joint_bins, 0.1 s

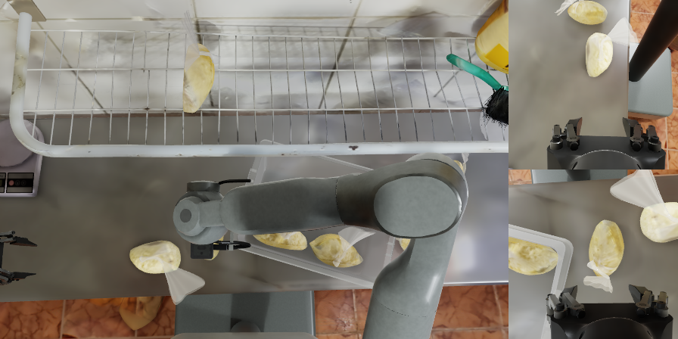R joints 63 84 -88 111 21 -5 -60, 337 81 160, 17 2 -99, 0 100 2, 79. L joints 43 39 17 -103 -50 -19 68, 232 473 213, -1 -42 -91, -99 -12 6, 63. Camera 163 -5 1158, 28 -2 -96, 0 -100 2

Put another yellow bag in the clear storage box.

116 126 130 126 123 127 127 228 128 128 128 128 128 128 128 183
